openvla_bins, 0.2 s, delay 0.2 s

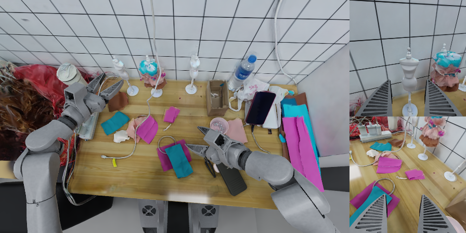R 81 86 676, -51 -16 85, 59 -78 21, 79. L -264 -156 686, 35 -71 61, 93 34 -14, 78. Base. Camera 788, -3 -34 -94

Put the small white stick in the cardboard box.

114 121 148 120 129 78 125 128 128 128 128 128 128 171 128 128 128
